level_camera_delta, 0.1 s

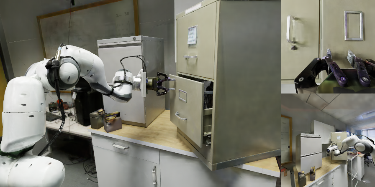R 175 185 962, 99 6 -15, -6 100 0, 44. Camera 569, -1 23 97, 100 6 0

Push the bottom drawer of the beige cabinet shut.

R547502513501503499501
